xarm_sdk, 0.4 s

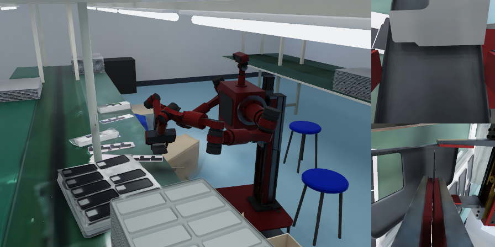R 555 85 147, 6 82 -56, -3 57 82, 0. L 569 163 113, 2 -61 -79, -100 -3 0, 79. Base. Camera 770 1837 862, -20 -92 -34, -98 21 0
right.set_servo_cartesian([555.5, 85.1, 146.5, 124.4, 3.5, 178.1])
right.set_gripper_position(4)
left.set_servo_cartesian([568.7, 162.9, 113.3, -180.0, -37.8, -88.4])
left.set_gripper_position(727)
base.move(0.0, 0.0, 0.0)

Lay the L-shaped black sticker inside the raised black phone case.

right.set_servo_cartesian([555.4, 83.5, 140.8, 124.4, 3.4, 178.1])
right.set_gripper_position(0)
left.set_servo_cartesian([568.8, 163.1, 113.4, -179.9, -37.7, -88.4])
left.set_gripper_position(589)
base.move(-0.2, 0.0, 0.0)
